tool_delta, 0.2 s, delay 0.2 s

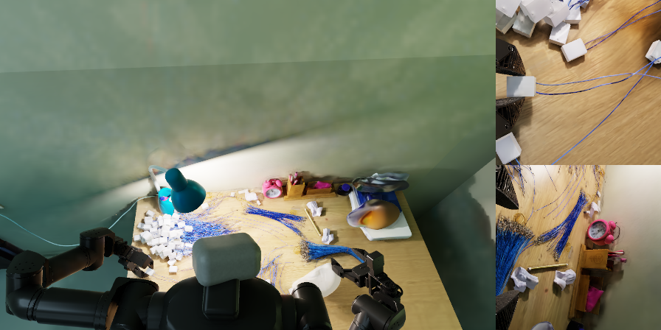R 401 1167 371, -33 58 74, 92 2 39, 92. L -391 1340 337, 31 94 -15, -43 0 -90, 24. Camera 1388, 2 83 56, 100 -3 0

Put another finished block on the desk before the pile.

L498506501488499532476
